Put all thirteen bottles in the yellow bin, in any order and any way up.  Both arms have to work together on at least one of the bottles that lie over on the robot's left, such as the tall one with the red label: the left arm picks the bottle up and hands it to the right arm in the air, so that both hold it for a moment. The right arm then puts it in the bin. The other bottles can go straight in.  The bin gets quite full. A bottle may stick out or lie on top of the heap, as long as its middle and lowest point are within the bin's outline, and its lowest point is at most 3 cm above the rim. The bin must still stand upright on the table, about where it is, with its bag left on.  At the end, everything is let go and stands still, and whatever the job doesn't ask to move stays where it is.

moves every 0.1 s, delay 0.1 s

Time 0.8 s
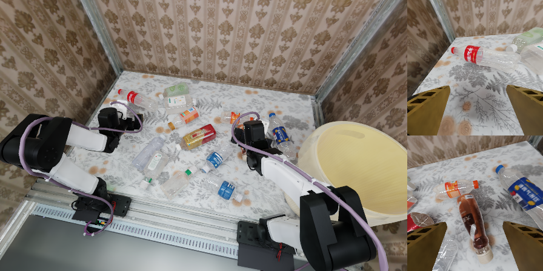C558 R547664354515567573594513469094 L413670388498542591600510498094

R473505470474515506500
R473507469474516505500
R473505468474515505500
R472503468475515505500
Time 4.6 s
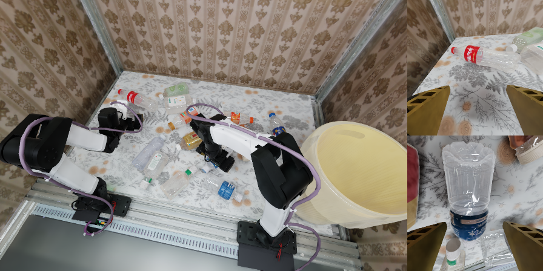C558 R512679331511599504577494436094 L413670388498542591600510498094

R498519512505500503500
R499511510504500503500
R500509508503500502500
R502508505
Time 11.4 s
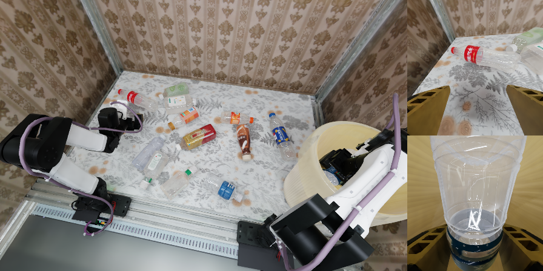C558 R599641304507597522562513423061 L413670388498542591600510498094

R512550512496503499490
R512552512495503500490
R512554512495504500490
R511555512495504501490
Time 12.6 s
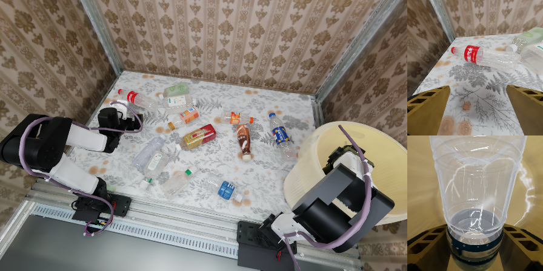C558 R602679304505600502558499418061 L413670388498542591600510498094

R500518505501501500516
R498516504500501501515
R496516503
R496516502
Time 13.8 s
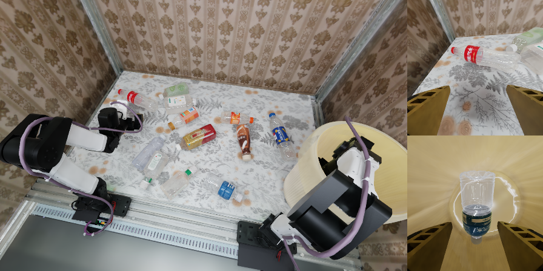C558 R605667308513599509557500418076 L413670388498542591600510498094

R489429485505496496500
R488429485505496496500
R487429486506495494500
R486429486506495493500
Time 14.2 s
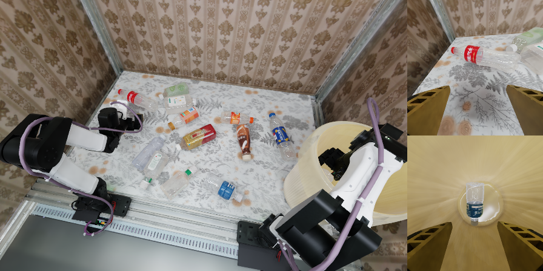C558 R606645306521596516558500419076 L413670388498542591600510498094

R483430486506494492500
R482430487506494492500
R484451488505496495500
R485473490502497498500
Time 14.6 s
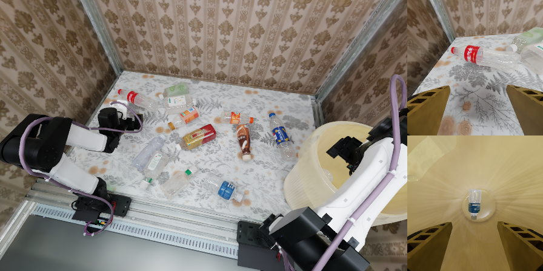C558 R604625305530593523561500421076 L413670388498542591600510498094

R487490491
R490493493
R492491495502497500500
R493491496502497499500
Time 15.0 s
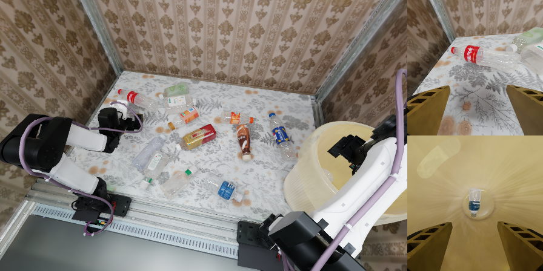C558 R602622303530593522561499421076 L413670388498542591600510498094

R495490497502498498500
R496491498503499498500
R498494499
hold
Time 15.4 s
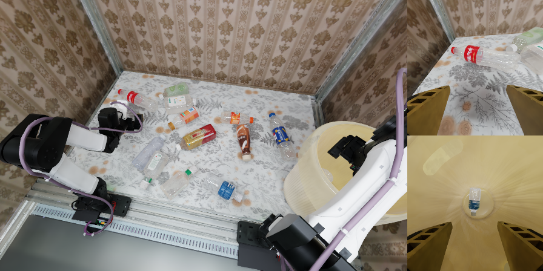C558 R601620302531592524563499422076 L413670388498542591600510498094

hold
R501501502
R501501501
R501501501
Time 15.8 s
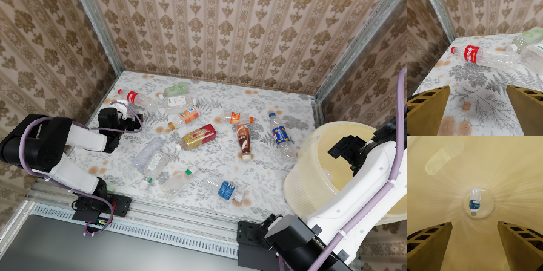C558 R601620302531592525563500422076 L413670388498542591600510498094

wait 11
R492481504507499501514
R482461506514498501514
R470456509517497500507
R460465509514496501500
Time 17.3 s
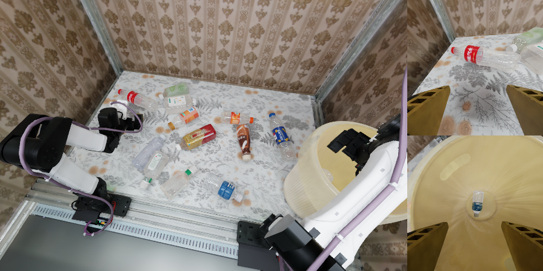C558 R599613304532589533564505423089 L413670388498542591600510498094

R453478507511495503500
R450482508509494503500
R453483506509495502500
R455485505508496501500
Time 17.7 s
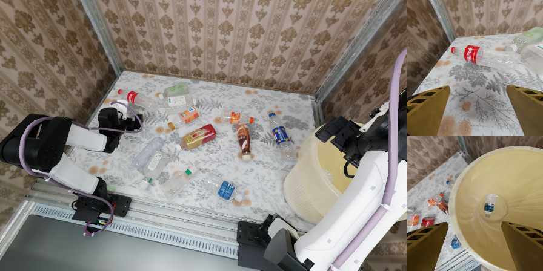C558 R586605309528584547572515432090 L413670388498542591600510498094

R459488503506498500500
R461491502505499499500
R465493501505501499500
R470499499504504500500
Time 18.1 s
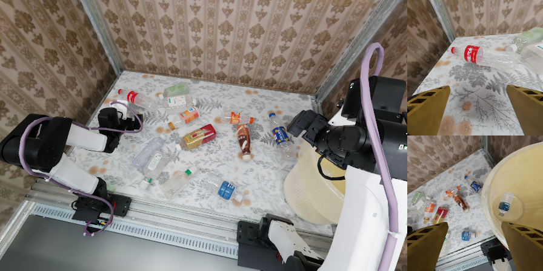C558 R567602314518580557581520445090 L413670388498542591600510498094

R473505498503506501500
R474512499501507501500
R476520498498508501500
R478524499496509501500
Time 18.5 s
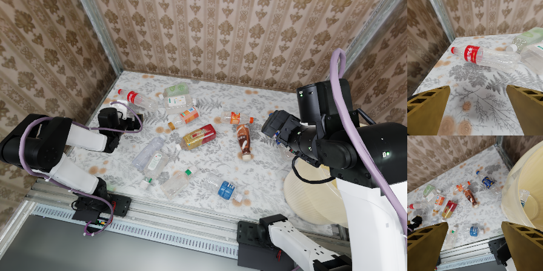C558 R552603315511579560584525452090 L413670388498542591600510498094

R480527500495509500500
R479529500494509499500
R477530500493509499500
R476530501493509498500
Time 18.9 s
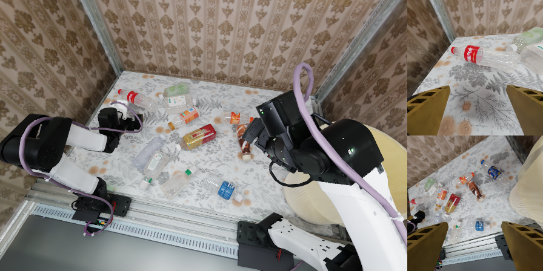C558 R541610314507582557583526451090 L413670388498542591600510498094

R475530501492509498500
R475530500493509498500
R475530500493508498500
R474529500494508498500
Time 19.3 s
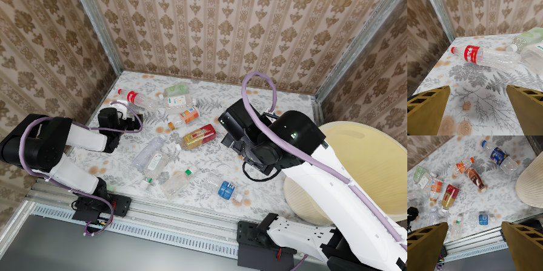C558 R530620314508588547582521446090 L413670388498542591600510498094

R471529501494507498500
R469530501494506498500
R468531499493506499500
R468531498492506500500
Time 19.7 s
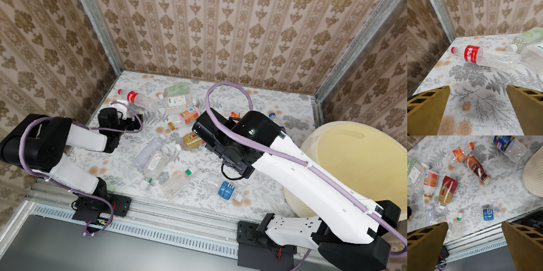C558 R520628314510591540580516442090 L413670388498542591600510498094

R468532497492506500500
R467533496491505499500
R466533496491505499500
R467533495491504499500
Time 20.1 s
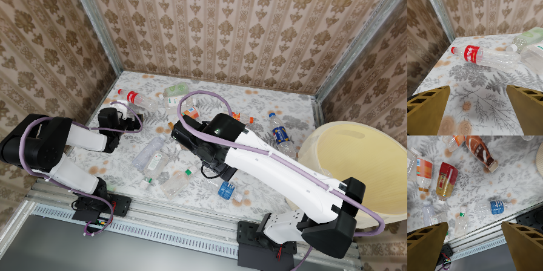C558 R508637313510594533577513438090 L413670388498542591600510498094

R466531496492504499500
R465528496493504500500
R464527496493504500500
R463526497493504501500
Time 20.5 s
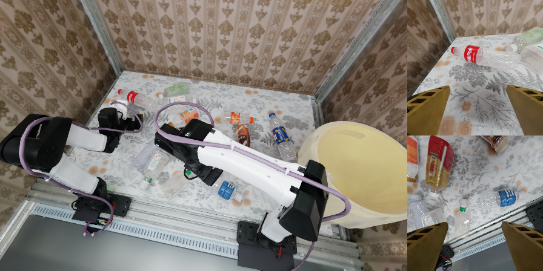C558 R497648312512596524576507435090 L413670388498542591600510498094

R464526496492504501500
R467525496493504501500
R476518496494503500500
R481516495495503499500
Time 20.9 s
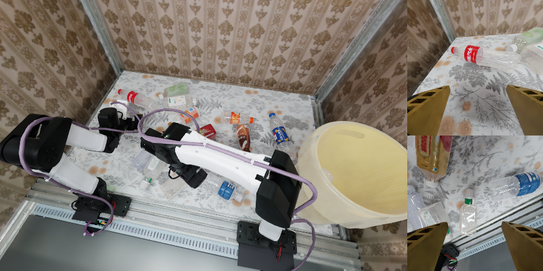C558 R485656312510598516574504433090 L413670388498542591600510498094

R483513496496502499500
R485514496496502498500
R487514496496501497500
R490512496496501497500
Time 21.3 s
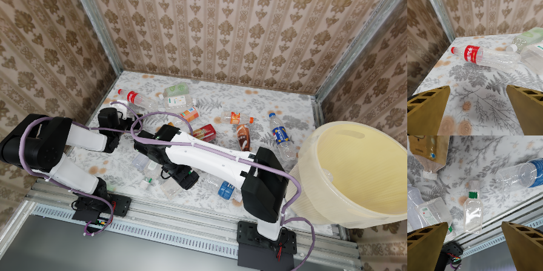C558 R479660311508599513572503431090 L413670388498542591600510498094

R493511496496501497500
R494510495497501497500
R495509495497501497500
R494509496497501497500
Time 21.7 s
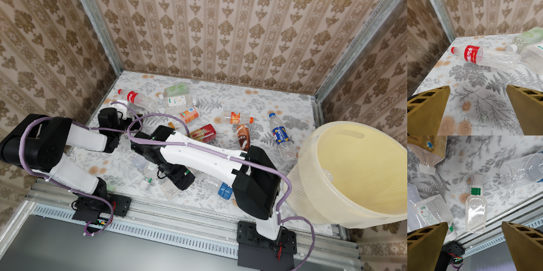C558 R476662311507599511572502430090 L413670388498542591600510498094

R495509496497501497500
R498508496498501496500
R500507496498500496500
R502505496498500496500
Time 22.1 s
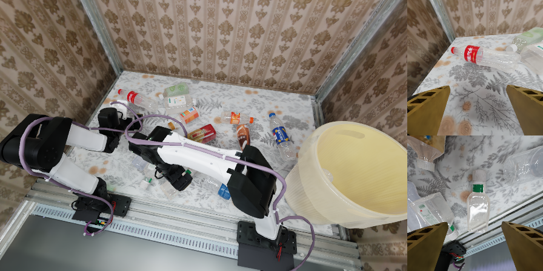C558 R474663311507599509571502430090 L413670388498542591600510498094

R502505497498500496500
R502505497498500496500
R503505497499500496500
R504504496499500496500
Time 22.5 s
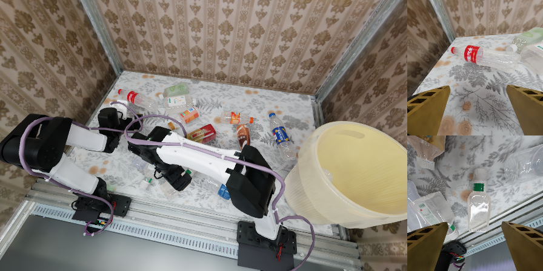C558 R474664311506599509571502430090 L413670388498542591600510498094

R505503496499500496500
R505502497499500496500
R506501499499500497500
R505499499
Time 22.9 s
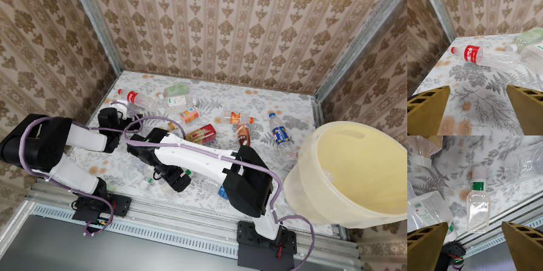C558 R473665310508599508571500430090 L413670388498542591600510498094

R504498500
R503498500
R502499501
R501499501
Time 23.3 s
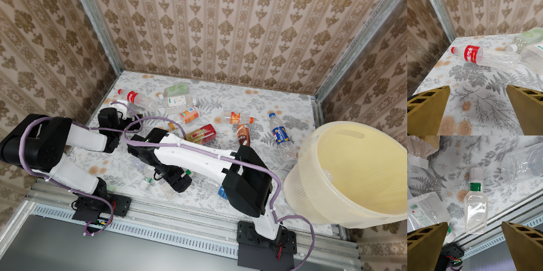C558 R474665310510599507571498430090 L413670388498542591600510498094

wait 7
R501514501
R501529502
R501542502501501500500
R497546504
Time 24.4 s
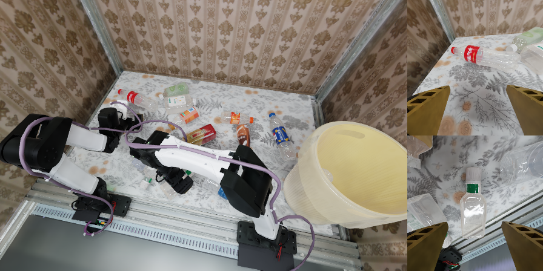C558 R476669309512599506571496430090 L413670388498542591600510498094

R493548507503500503500
R493545507502500503500
R493536507502500503500
R493526506502500503500
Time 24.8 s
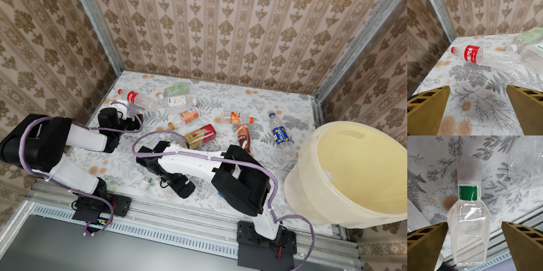C558 R477681309512599507571496430090 L413670388498542591600510498094

R494516506
R496513505
R499512504
R500512503
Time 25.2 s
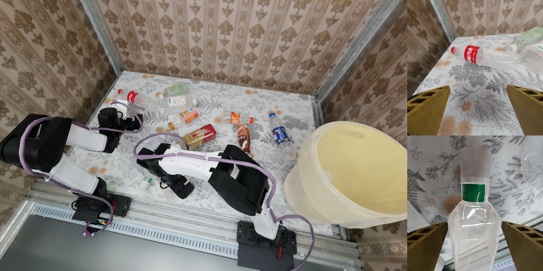C558 R475683310509599508571499430090 L413670388498542591600510498094

R501512502
R501512502
R501511502500500499460
R501507502500500499460
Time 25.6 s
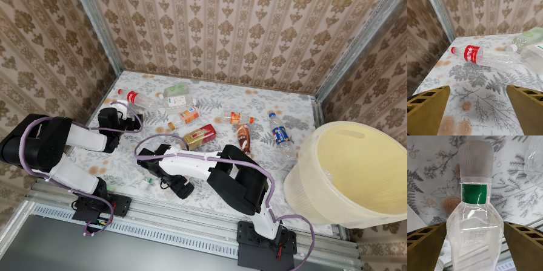C558 R475685310510599508571499430080 L413670388498542590600510498094

R500502501500500500460
R500501501500500500460
R500501501500500500460
R500501501500500500460
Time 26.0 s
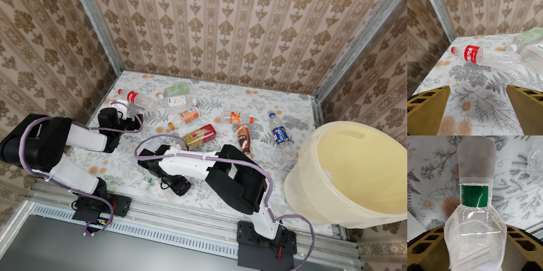C558 R475686310510599508571499430057 L413670388498542590600510498094

hold
R502479500
R505457500
R521438501503501500490
R536423501506502500490
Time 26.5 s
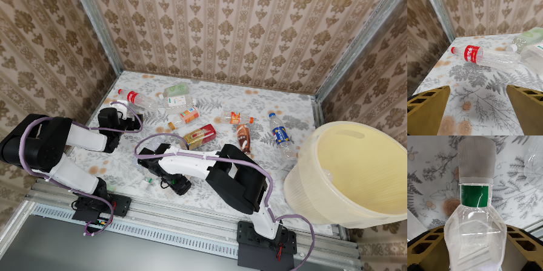C558 R476683311511599508571498430057 L413670388498542590600510498094

R533434498506501500490
R525454495504500499490
R517478492500499497490
R512489491499499496490
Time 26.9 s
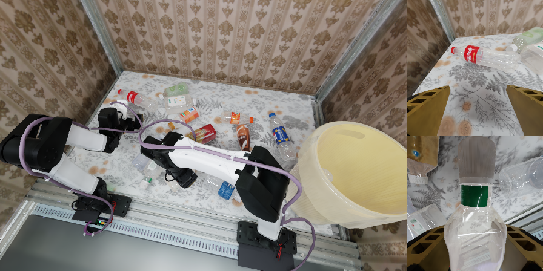C558 R482668313508599514570505428057 L413670388498542590600510498094

R510489492
R509489492
R507489494
R504490496
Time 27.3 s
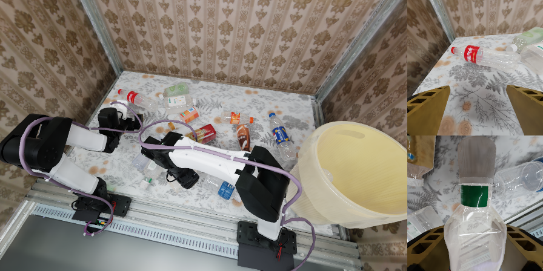C558 R484668312512598513570501429057 L413670388498542590600510498094

R501490498
R499492499
R498496500
R497498500
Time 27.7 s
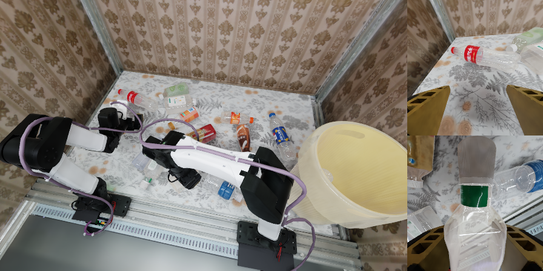C558 R485666311512598513570501429057 L413670388498542590600510498094

R497499500
R497499500
R497499501
R497499501
R498499501
R498500501
R497500501
R498500501
R498500501
R498500501
R498500501
R498500501
R498500501
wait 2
R515486502502501501490
R532471503505501501490
R548459503508502501490
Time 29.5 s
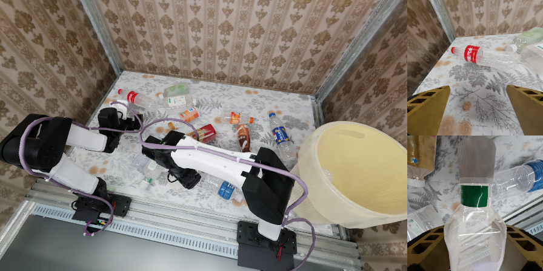C558 R485663311510598514570503429057 L413670388498542590600510498094

R562457502508502497490
R569463500507502493490
R570469499505501491490
R570472497505501490490
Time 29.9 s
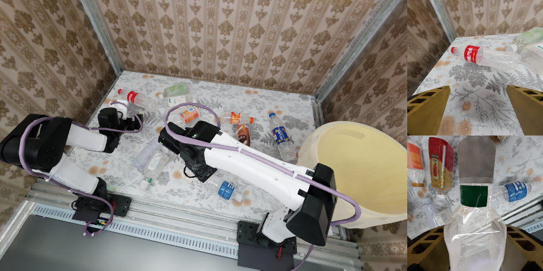C558 R499646313503596527566519428057 L413670388498542590600510498094

R569471497505501490490
R569471497505500490490
R568471497505500490490
R565469498506500491490
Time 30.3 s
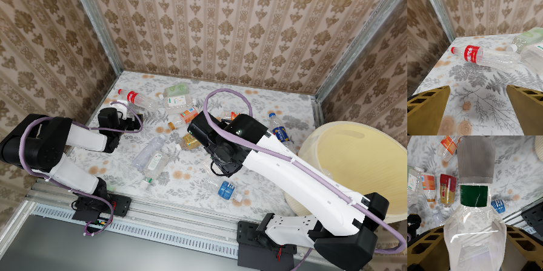C558 R518633314505593536563525427057 L413670388498542590600510498094

R562466498507499492490
R560463499508499492490
R559462499508499492490
R557463498507499492490
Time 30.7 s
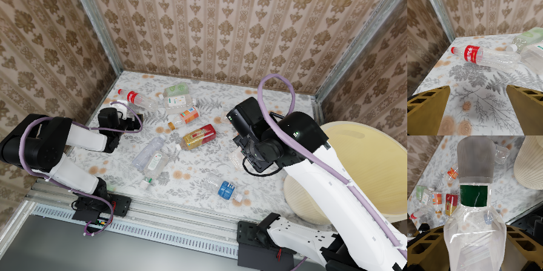C558 R537620315509588546560532427057 L413670388498542590600510498094

R555464499507499492490
R553465498505498492490
R549466498505497493490
R541472499503495494490
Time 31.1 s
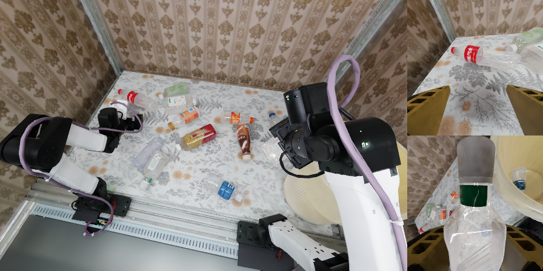C558 R558607314521582553554536424057 L413670388498542590600510498094

R533478500501493495490
R528482503501491496490
R519488507500491498490
R521494508499490498490
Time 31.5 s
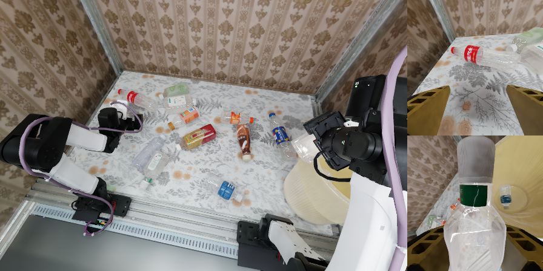C558 R573597310530577556551537422057 L413670388498542590600510498094

R527498510498491499490
R535498509499493499490
R536504508498492500490
R534511507497489501490
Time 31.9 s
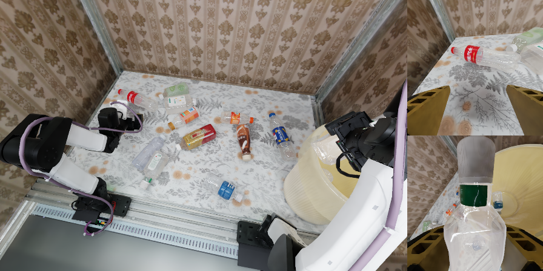C558 R585596308534578552549533419057 L413670388498542590600510498094

R534517505496489502490
R530526505495489503490
R526535504493489505490
R523540503493490505490
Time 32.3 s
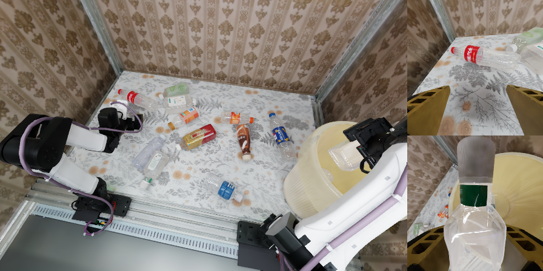C558 R596601305531584546550527417057 L413670388498542590600510498094

R523542504493491505490
R522544505494492504490
R522545505494493503490
R522546503494495503490
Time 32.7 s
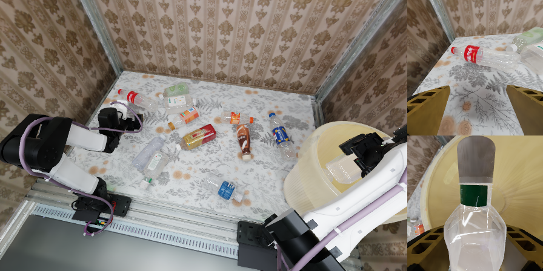C558 R599614302522590537552521417057 L413670388498542590600510498094

R522546502494496502490
R522547500494497501490
R521548499493497501490
R521549498493497501490
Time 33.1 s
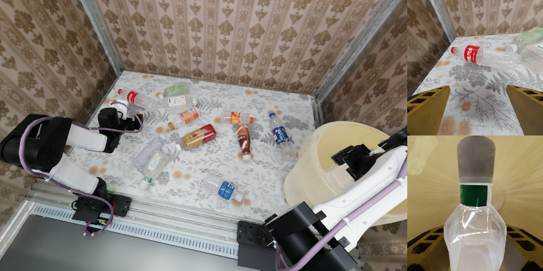C558 R601628301516594529553517417057 L413670388498542590600510498094

R520548497492498501490
R520551497492498502490
R519552496492498502490
R518552496492498502490
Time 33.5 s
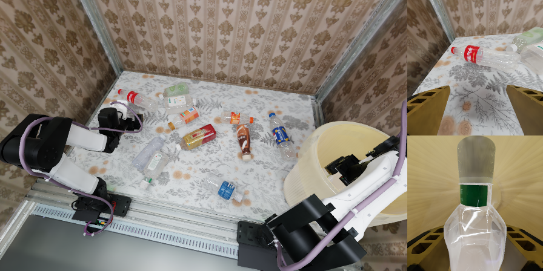C558 R603641298512597520554510417057 L413670388498542590600510498094

R517552495492498502490
R516553494492498502490
R515554494492499502490
R514554493492499502490
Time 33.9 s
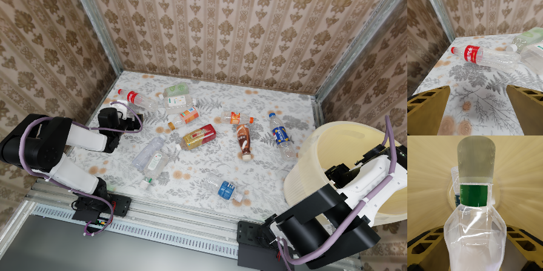C558 R606656296508599510555504417057 L413670388498542590600510498094

R514554492491499502490
R513554492491499503490
R510549494494499502490
R507544496
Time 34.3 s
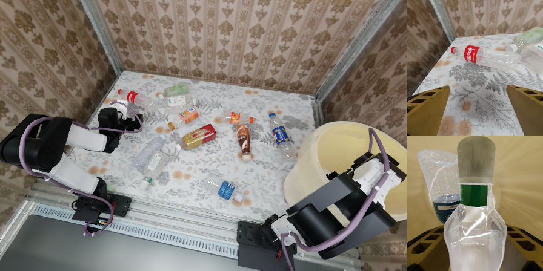C558 R608670293505600500556497417057 L413670388498542590600510498094

R505534498
R504528499
R502521499501500501515
R500517498500500502515
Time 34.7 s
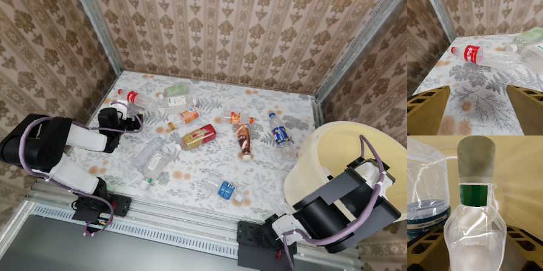C558 R610677293507600499556495417057 L413670388498543590600510498094

R498515497500500503513
R496515497500499503500
R496515496499499504500
R495515496499499504500
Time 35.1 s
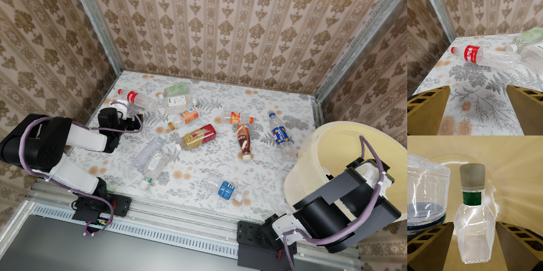C558 R611677294508600500556495417070 L413670388498542590600510498094

R494491498500500503500
R495464500502499501500
R494442505505499497500
R492426508507498494500
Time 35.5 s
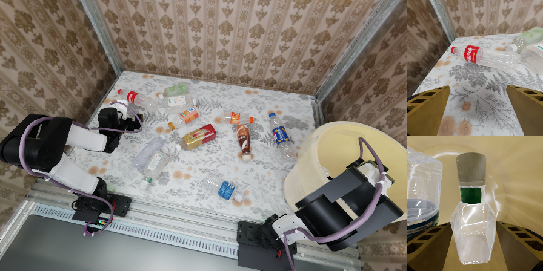C558 R610676293506600498556495418070 L413670388498543590600510498094

R484424509509498493500
R477429508508497495500
R474433508508497496500
R474434509509497496500
